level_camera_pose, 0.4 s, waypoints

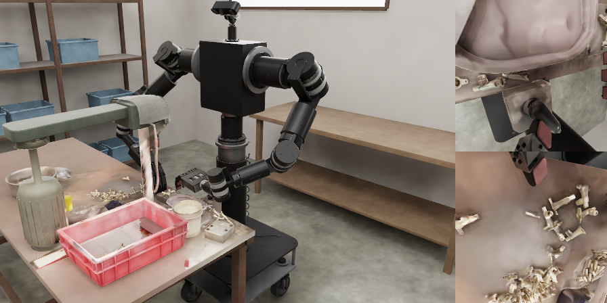R -431 890 1995, 69 71 18, -13 36 -92, 117, tips -37 84 167, 69 210 227, 66 239 203, 64 257 170. L -109 870 1791, 46 22 86, 82 -49 -31, 117, tips -32 -91 165, 54 -218 212, 49 -244 186, 47 -262 154. Base. Camera 924, 0 34 94, 100 0 0
R392722749569571518487536408117t500500500i500500500m500500500r500500500 L473717698546522586582451469117t500500500i500500500m500500500r500500500 B500500500

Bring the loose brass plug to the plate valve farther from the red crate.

R396723752571568520489539408117m501500500 L474717700546521586581451469117i501500500 B500500501
